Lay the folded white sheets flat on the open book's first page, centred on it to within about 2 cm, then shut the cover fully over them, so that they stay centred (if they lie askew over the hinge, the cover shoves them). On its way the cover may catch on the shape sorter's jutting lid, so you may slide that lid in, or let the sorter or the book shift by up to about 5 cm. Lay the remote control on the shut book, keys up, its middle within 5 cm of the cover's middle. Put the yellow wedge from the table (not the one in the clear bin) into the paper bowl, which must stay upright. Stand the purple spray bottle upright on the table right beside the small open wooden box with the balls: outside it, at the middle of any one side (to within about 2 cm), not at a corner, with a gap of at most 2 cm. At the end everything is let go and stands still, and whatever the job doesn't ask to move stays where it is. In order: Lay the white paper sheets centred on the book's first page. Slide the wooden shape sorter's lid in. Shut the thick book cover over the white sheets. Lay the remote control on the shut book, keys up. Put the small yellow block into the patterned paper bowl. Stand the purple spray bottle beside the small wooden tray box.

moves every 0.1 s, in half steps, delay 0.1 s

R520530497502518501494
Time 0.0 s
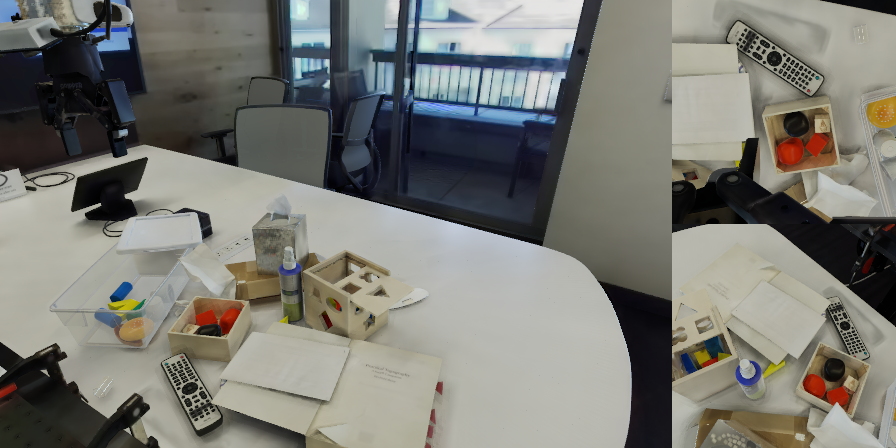C526 R411548401505600493407507535088e367454296

R542560493503536499494
R567596490504558500488
R583622486504572500493
R592636486504580500487
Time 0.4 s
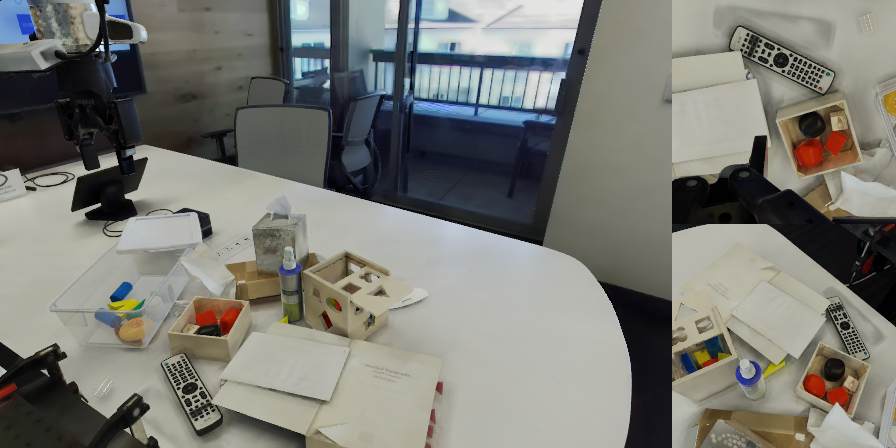C526 R417558400504600494417507555074e369453301

R595640484504582500493
R594640486504584500487
R594638486504584500493
R594638486504584500487
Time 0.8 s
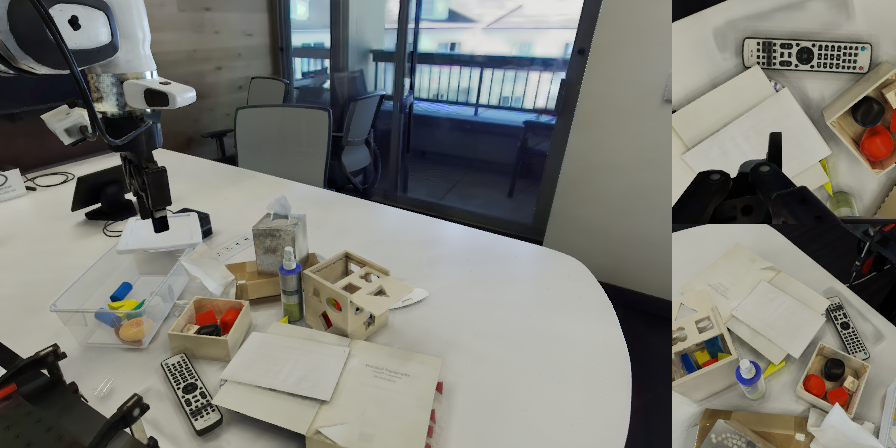C526 R431578397501600496447504584059e376450315

R596638487503584499493
R596640487503584499487
R595642489503584499493
R593634495503578499488
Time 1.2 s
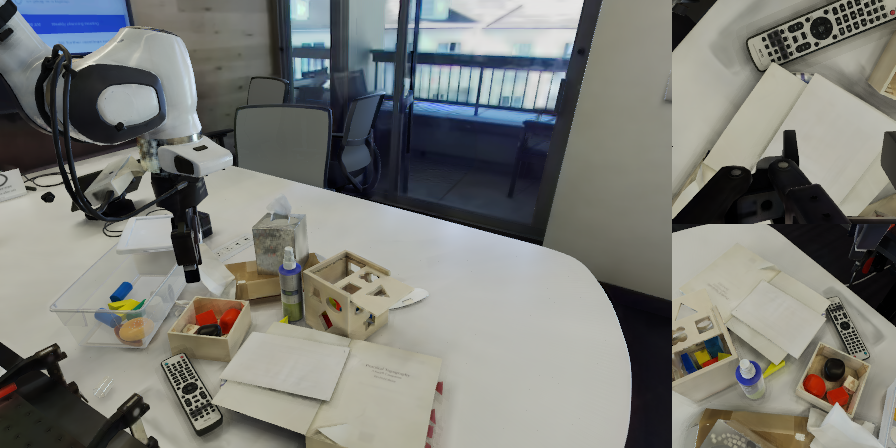C526 R444597394500600498486502599044e390451330

R591628498503574499494
R577606501502560501493
R566586503502550501500
R545554505502532501500
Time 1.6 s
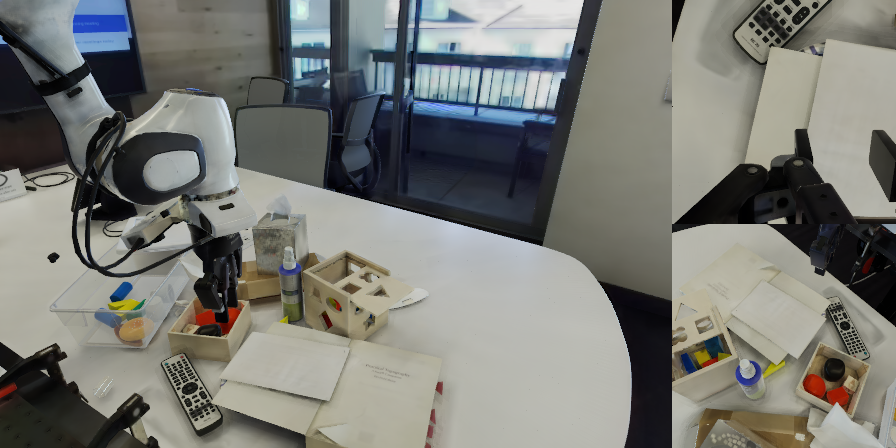C526 R454614392499600499519501598036e405457342

R529528508503518499500
R517510507503510499500
R510502506501506498500
R507498503
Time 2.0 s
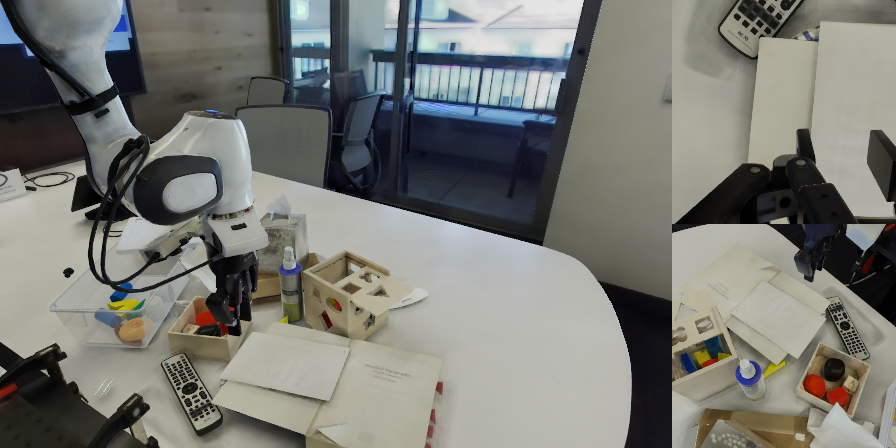C526 R457617393499600499525501597036e410460345

R507498503
R506500502
hold
hold
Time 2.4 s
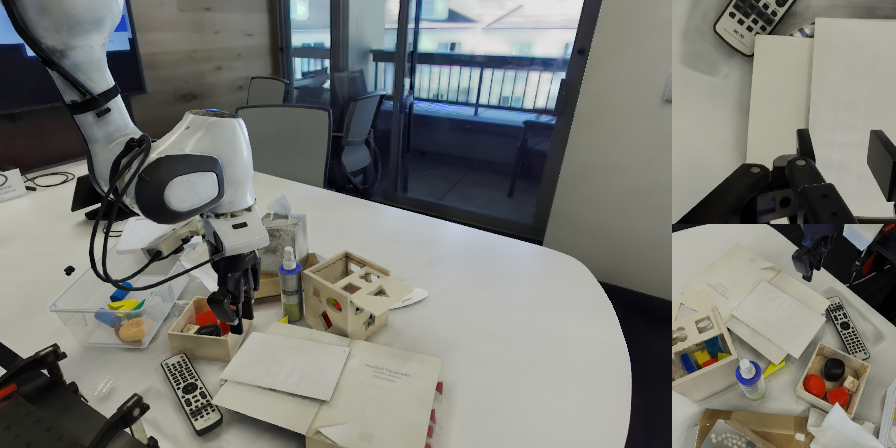C526 R458617393500600500527500596036e411460345

hold
hold
hold
hold
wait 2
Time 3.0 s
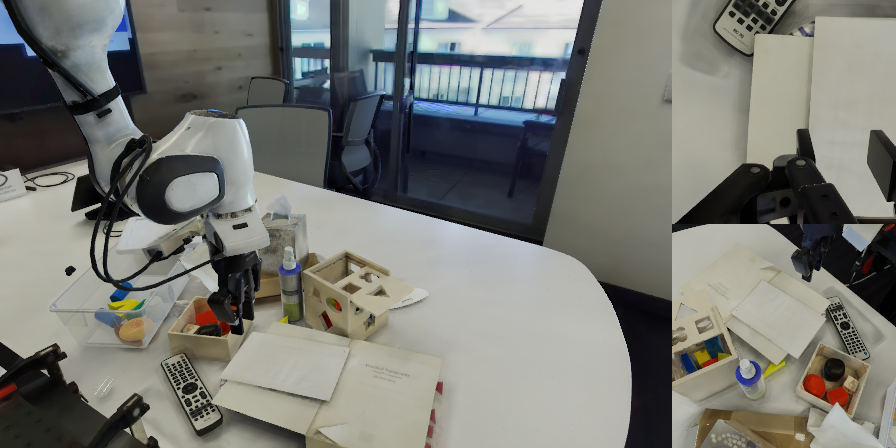C526 R458617393500600500527501596036e411460346

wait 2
R512530496
R526560493500502500500
R546602488
R557636487499504502500
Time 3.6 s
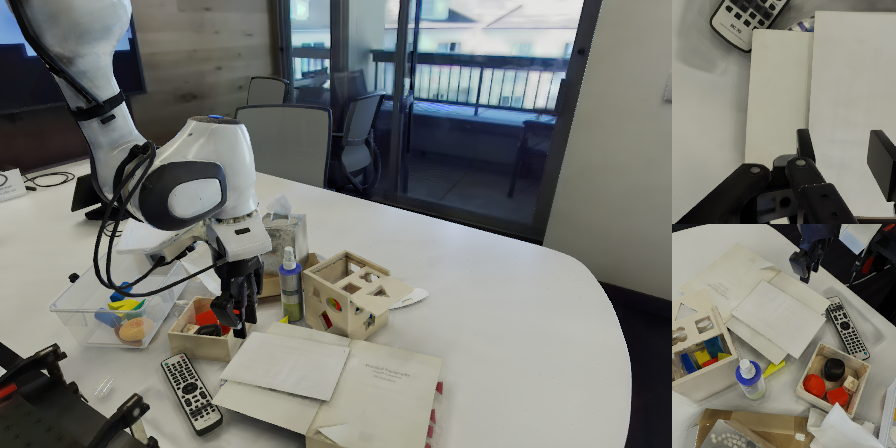C526 R461624392501600500528500596036e417466350

R557648488
R551648491
R536622495
R523594501
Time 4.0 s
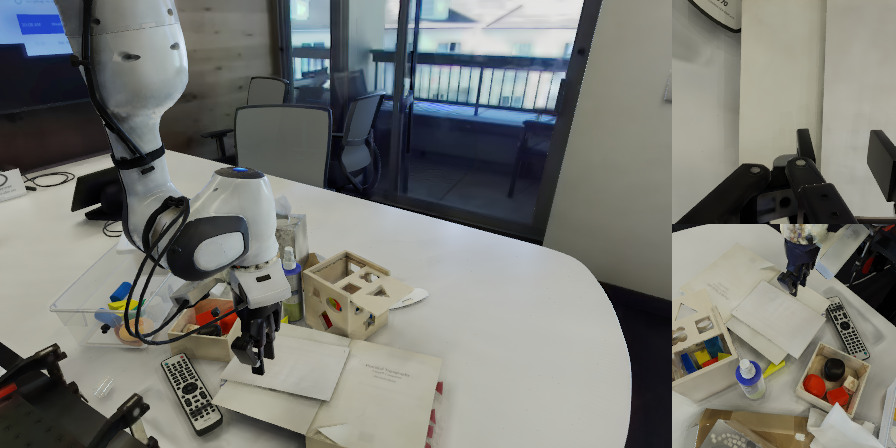C526 R467642390500600499530501595036e427476358

R514562503
R509538504
R507524503
R506518502
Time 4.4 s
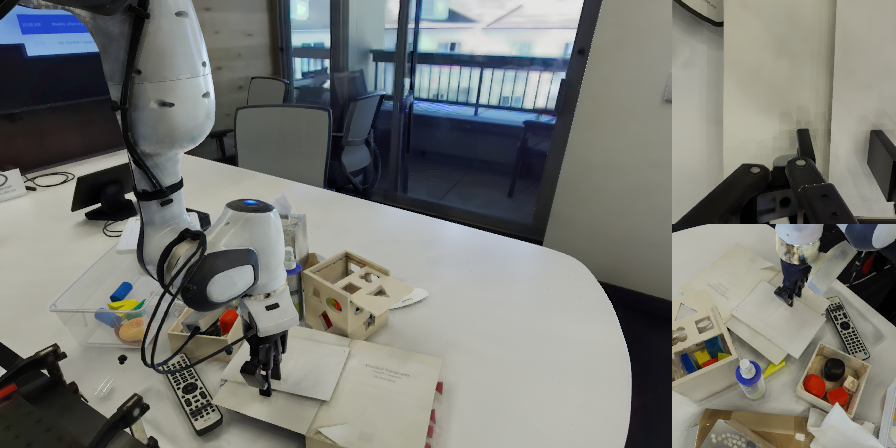C526 R468650391500600499530501595036e432484362

R504514500
R504514500
R504514500
R504514500
R504514500502496501464
R504514500502496501464
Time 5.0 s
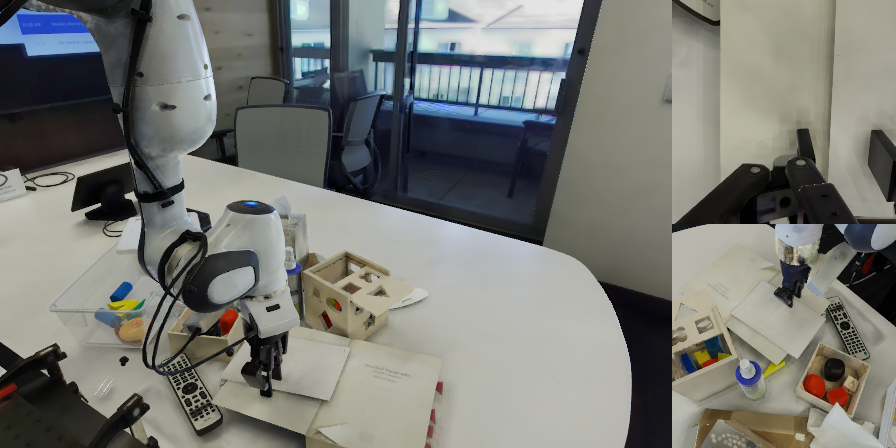C526 R468650391501600499530501595032e432485362

R503516497502496501468
R497518492501496503478
R496518494501496503487
R496518498501498503491
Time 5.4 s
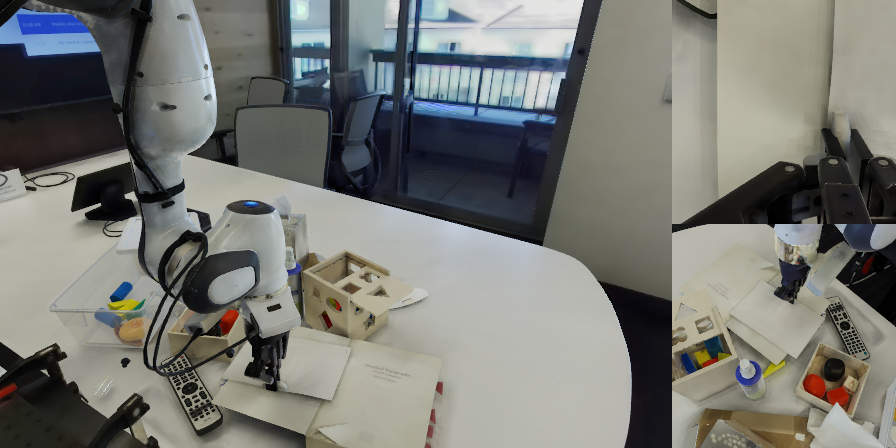C526 R469650391501600500530500595009e433485362

R496518498501498503491
R496518498501498503491
R496518498
R496518498
R496518498
R496518498
R496518498
R496518498
R507496494
R516474492501496503491
R545466479501482503491
R573460469500468504491
R593464456498454506491
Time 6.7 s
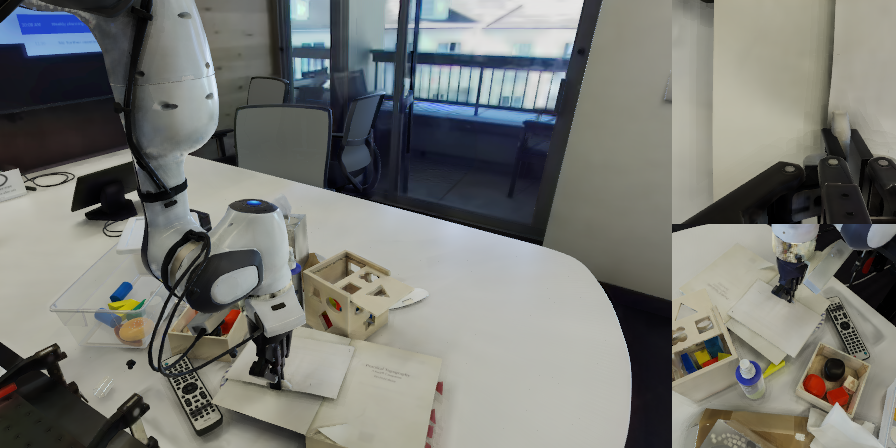C526 R474648390503600500524499597009e434484359

R604472451498446506491
R602478457500438506491
R599484464500434506491
R590492476499430508491
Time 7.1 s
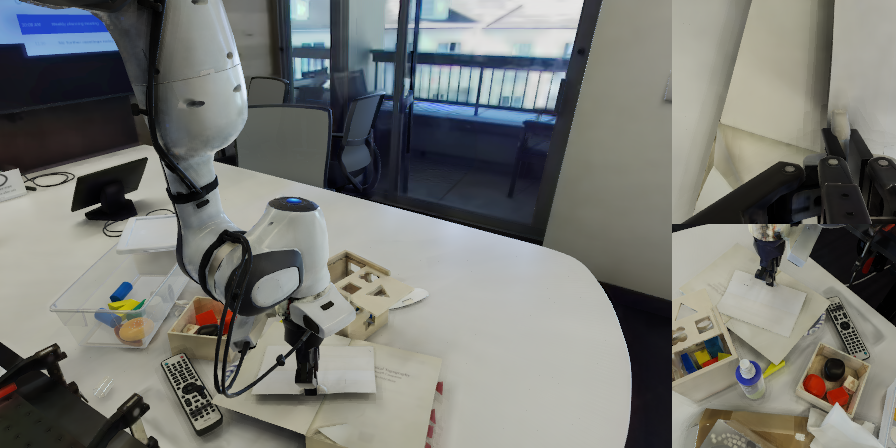C526 R490645383503600500497500600009e440485350

R584500484500428506491
R577504492500428506491
R572506497500428506491
R569506500500428506491
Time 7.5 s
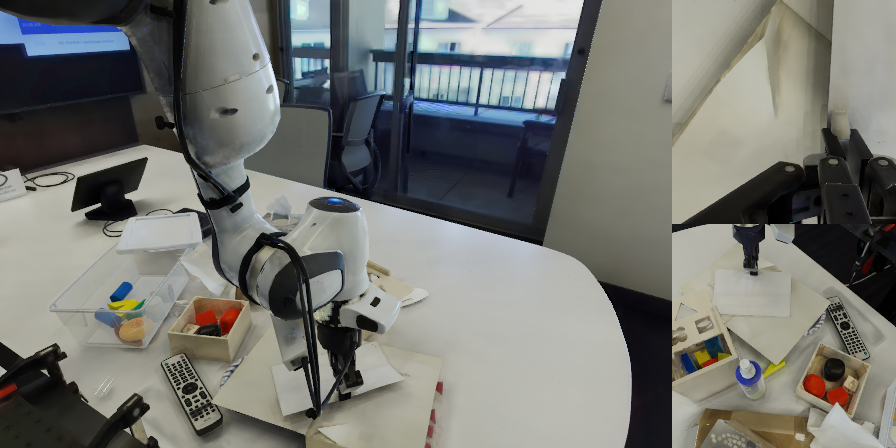C526 R504644380503600500458501591009e446488342

R568504502500428506491
R568502504500426506491
R566502503500426506491
R565500505500426506491
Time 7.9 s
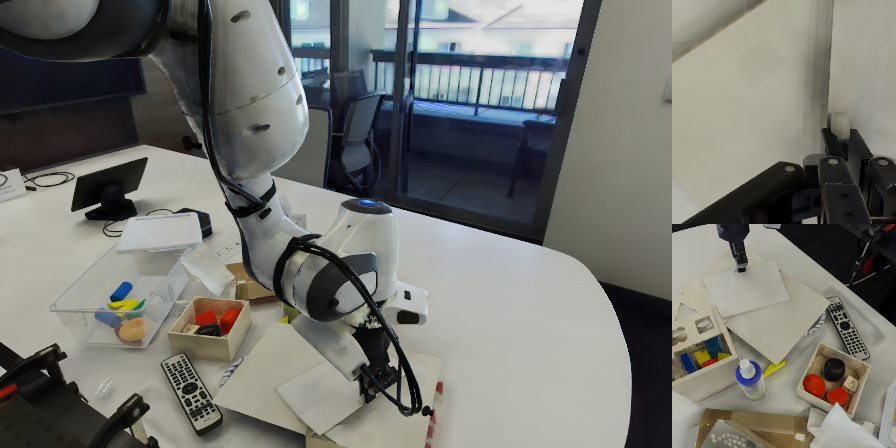C526 R513645380502600500432502573009e450493337

R568500504500428506491
R571506505500432506491
R578510506500438504491
R573518506502456505491
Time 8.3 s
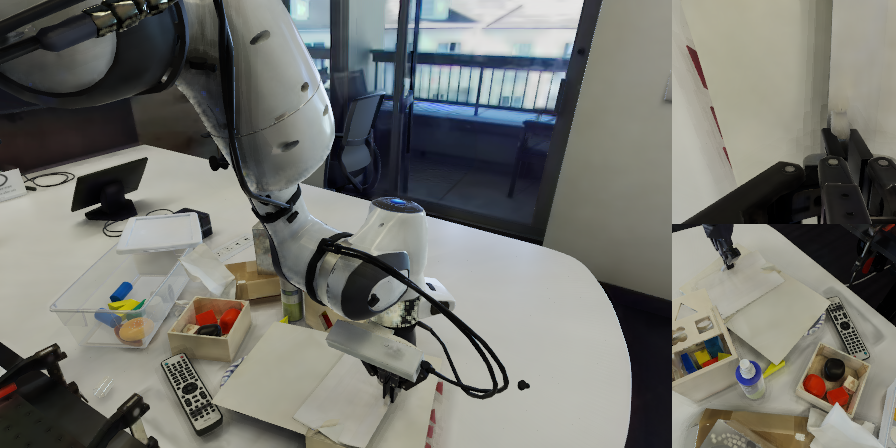C526 R523645380502600499412502547009e454498334

R567524506502474505491
R543520505502486505491
R526512506502492505491
R510504506502494505491
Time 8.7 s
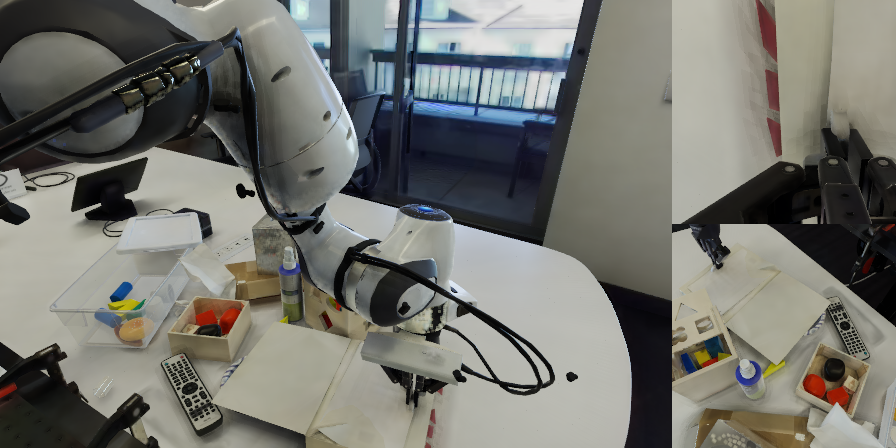C526 R531649381502600499408503538009e457505333

R503496503502496505491
R501492503501496507491
R500492500501496507491
R500492500502496505491
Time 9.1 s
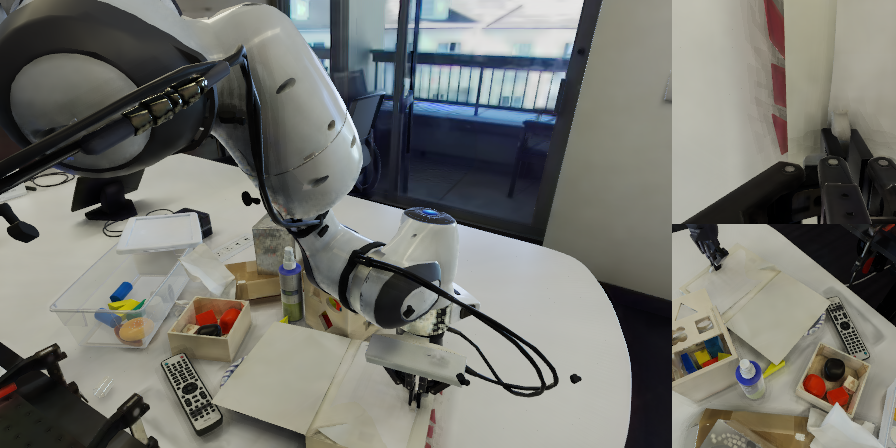C526 R531649381501600499407501537009e457506333

hold
hold
R496502500
R497502503
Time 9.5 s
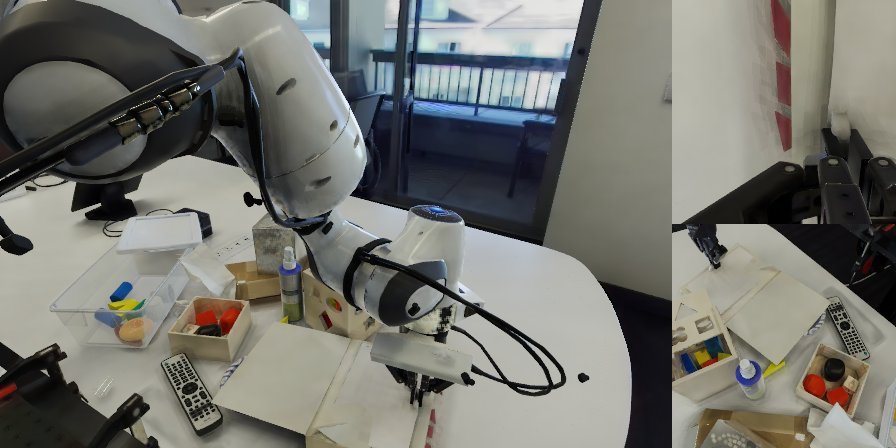C526 R532648381500600500407500536009e458506331

R497502503
hold
hold
hold
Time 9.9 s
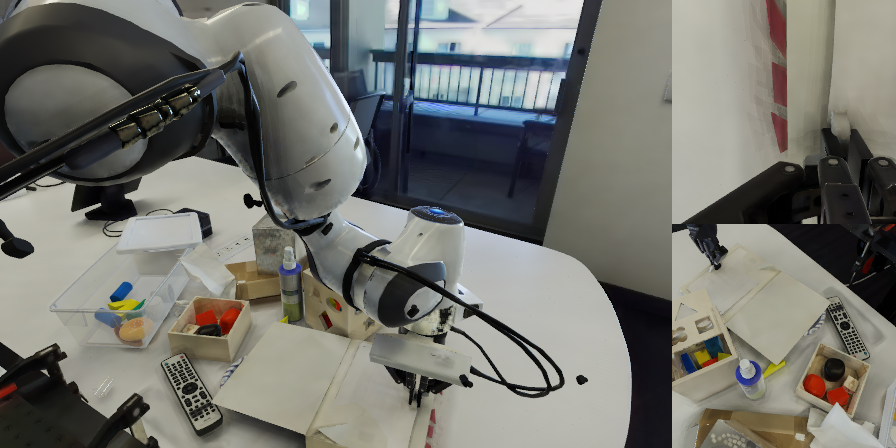C526 R531648381499600500407499536009e458506331

hold
R500498500498500499527
R500498500498500499527
R500498500498500499525
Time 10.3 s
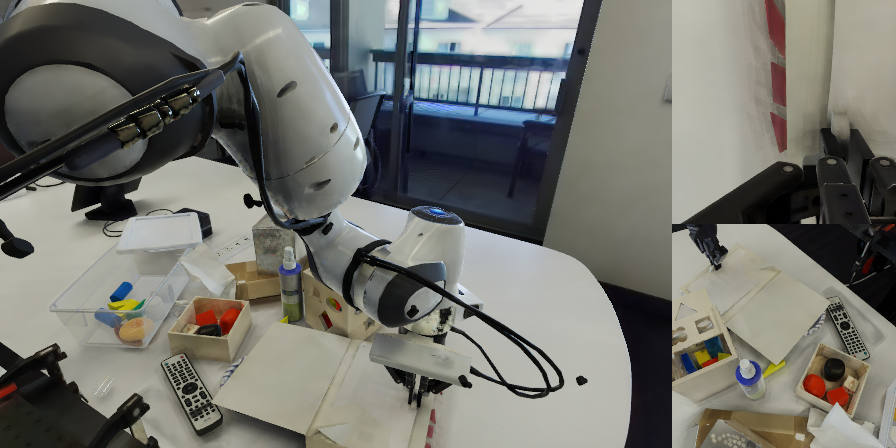C526 R531648381499600500407499536020e458506331

R500498500498500499515
R500464500498500499506
R501432498
R503390519498508499494
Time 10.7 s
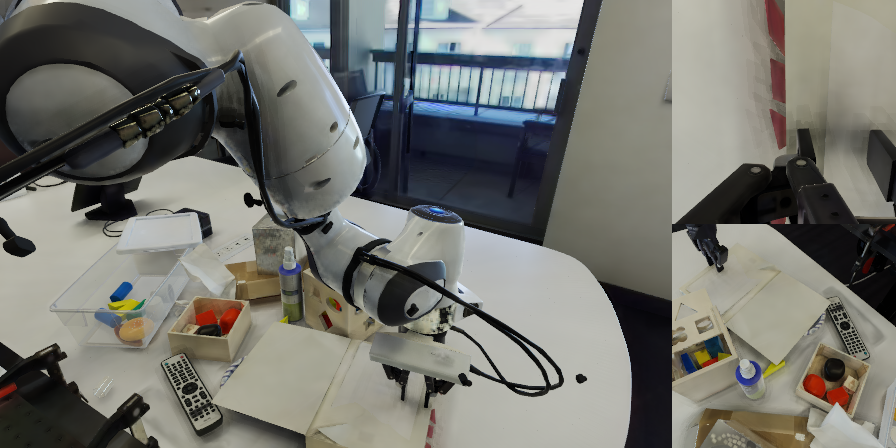C526 R532647382500600501407500536035e457504332

R501358539498516499494
R499352573497526501487
R496360595497536501491
R498378611496544500484
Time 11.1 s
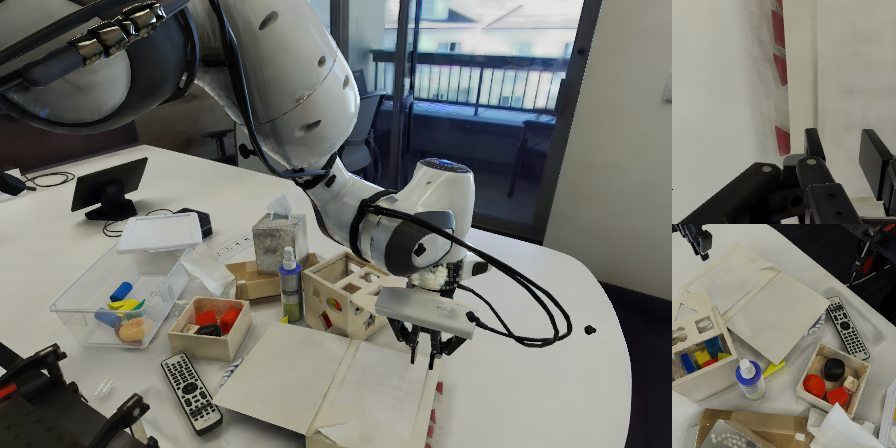C526 R534625394500600501412499547019e453497336

R504392618496546500490
R511412606496544500486
R517424591496542498493
R519442564496536498492
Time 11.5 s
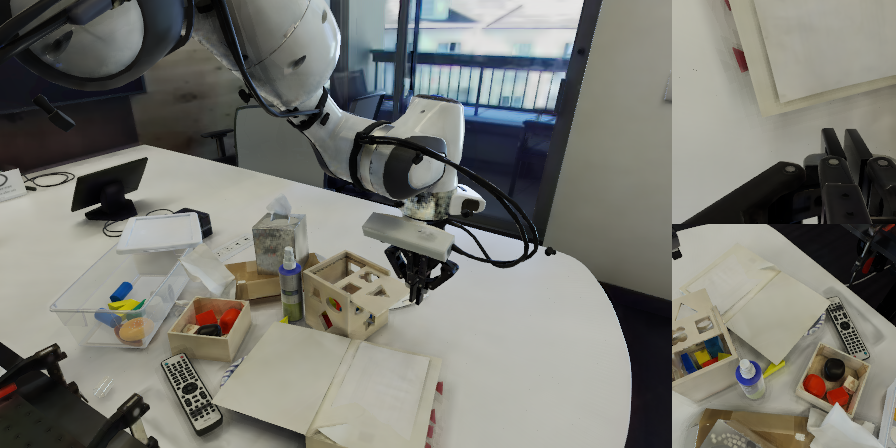C526 R534612411499600501421499561003e449494343

R520458547496530498500
R519480523498522499500
R517496505498514499500
R516508493498510499500
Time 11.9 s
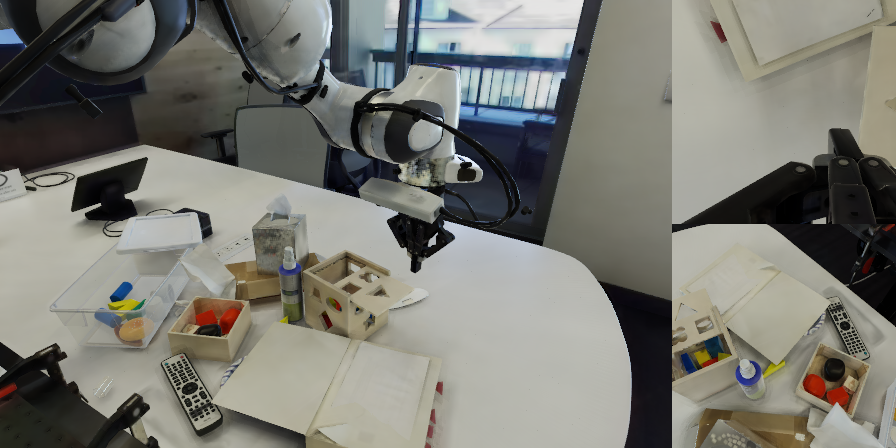C526 R535605418500600501427499568000e448494348

R513512490497508501500
R510510491497508501500
R509508493498508499500
R507506494498506499500
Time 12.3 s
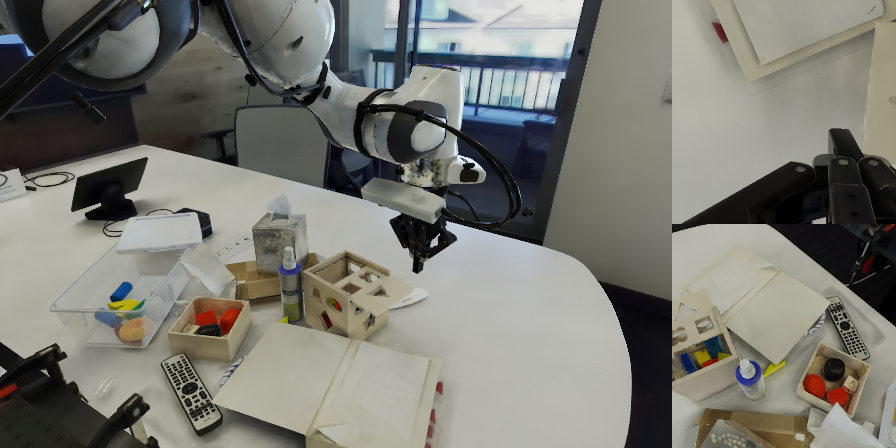C526 R536606417499600501429499570000e448495348

R503504497
hold
hold
hold
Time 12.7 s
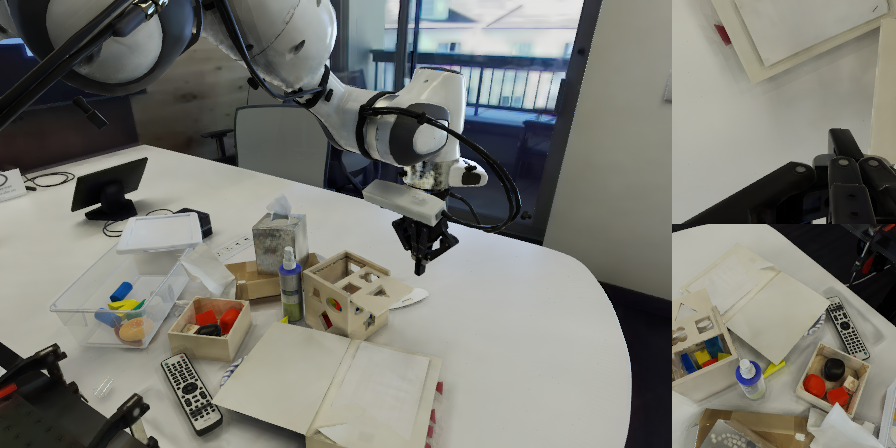C526 R536607417499600500430499571000e448496348

hold
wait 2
R496530500
R492562503
R488596508
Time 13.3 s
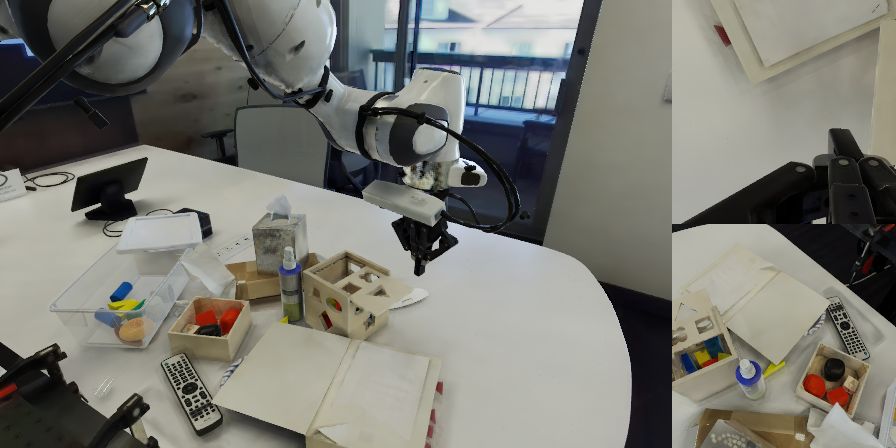C526 R535609417499600500430499571000e449498349

R490616515501498498500
R495614517
R501604520502498494500
R502574522503498493500
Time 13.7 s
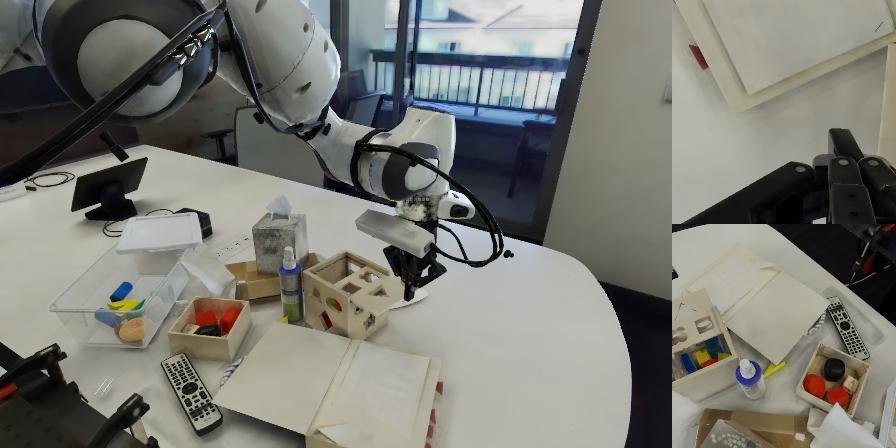C526 R531627418496600498430499571000e451505352

R501550524503498493500
R500526526503500493500
R498510525503500493500
R496502526503500493500
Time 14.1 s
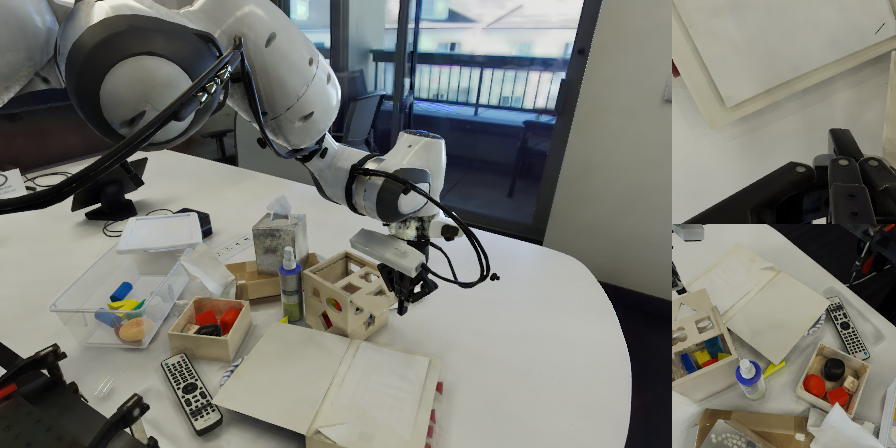C526 R529631421497600499430499571000e451508354

R493500527503498493500
R485500531503498493500
R478502534502498494500
R472502538502500494500
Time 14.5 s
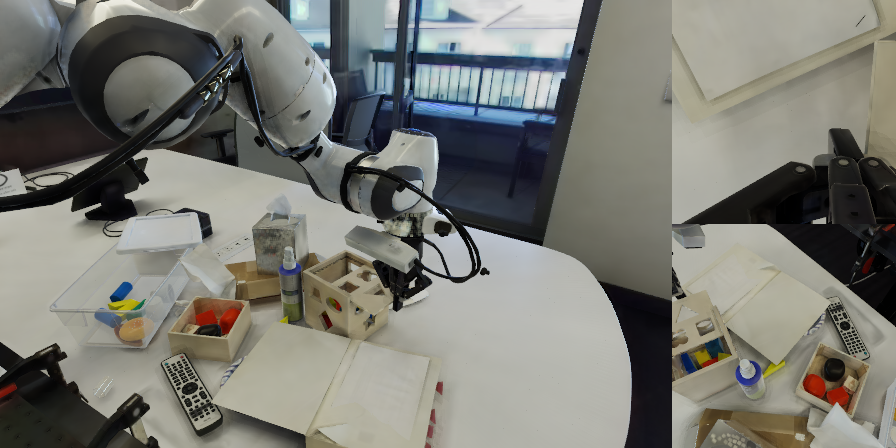C526 R527631424497600499429499571000e450508356

R467502538502500494500
R465502538502500494500
R464502535502500494500
R465500533504498495500
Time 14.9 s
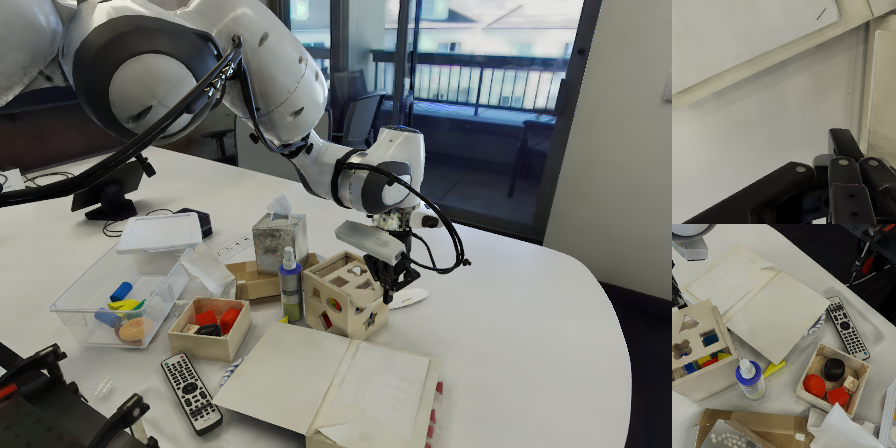C526 R523631430498600498430499571000e448508358

R464500531504498495500
R473498519502498494500
R481498510
R489496500
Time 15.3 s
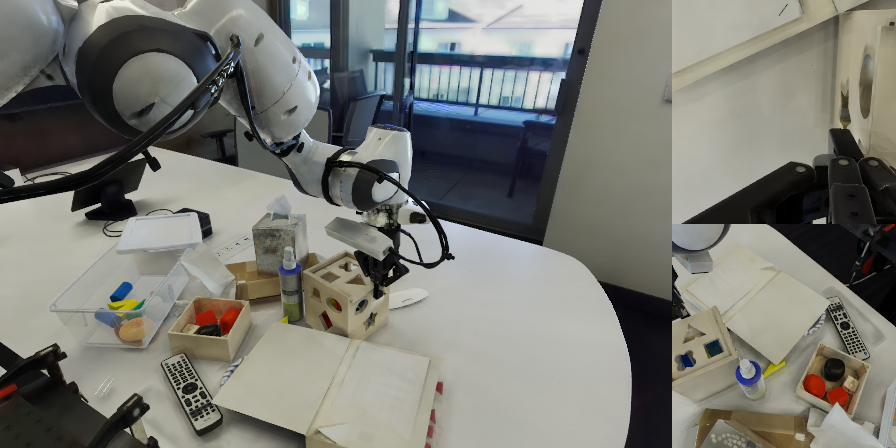C526 R519632435498600498429499571000e447508360

R495496496
R496496494
R496496494
R492496493
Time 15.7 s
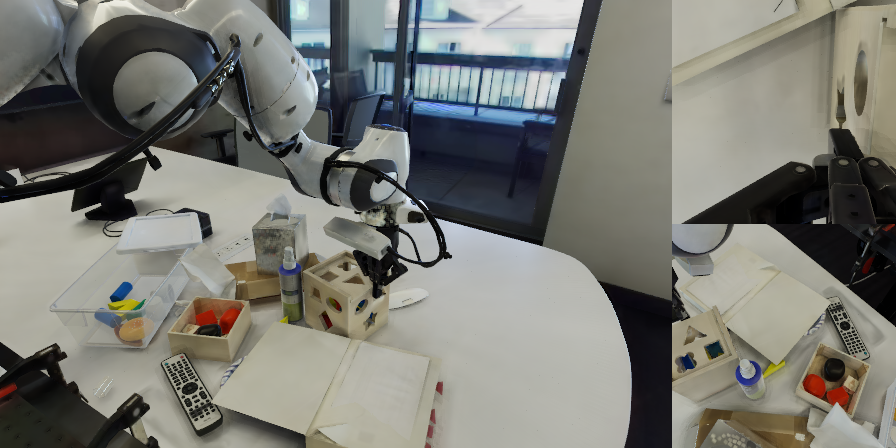C526 R519632435499600499429500571000e447508361

R489496491
R490496492
R492498493
R497500497
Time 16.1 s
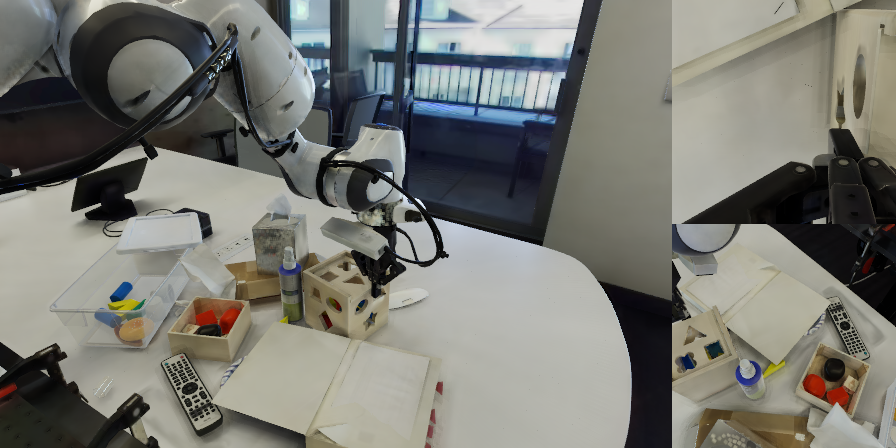C526 R518631434500600499429501570000e447506360

hold
hold
R501502503
R501502503
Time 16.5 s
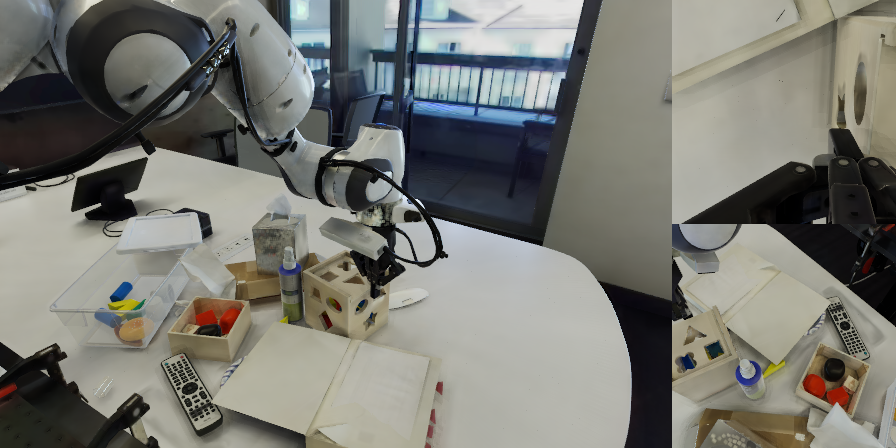C526 R518631434500600499429501570000e447505360

R500502504
R500502504
R500502504
R500502504
R500502504
R501502503
R501502503
R503502503
R503502503
R504502502
R513472490
R523440481
R503398477497496497514
R474362474491492494508
R405398472480482490523
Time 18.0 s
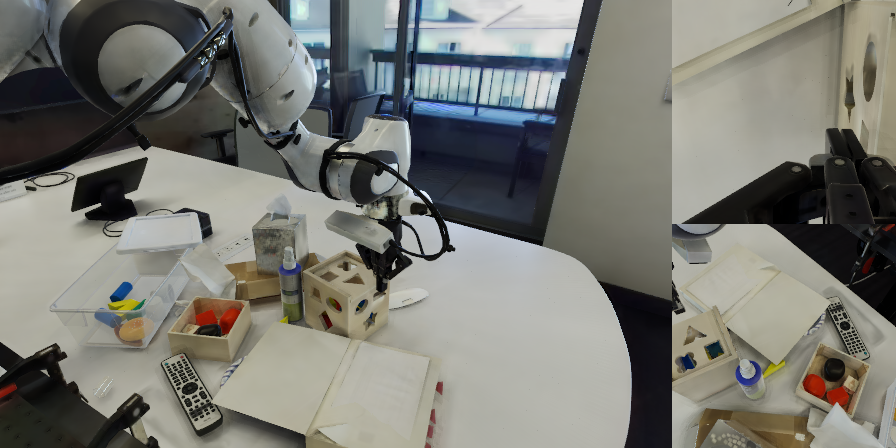C526 R522623434503600501429501571012e445500359

R346448470472474484515
R305500464465472479535
R293532463465472475525
R299540459468472472534
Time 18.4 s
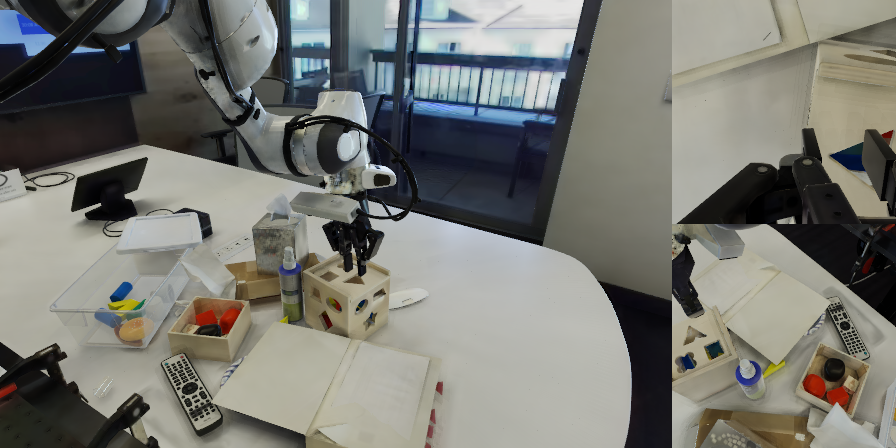C526 R495621434514598487420519556044e433487363

R313534456469472470525
R335522459473474472530
R355514463476478473521
R390504468483482478519
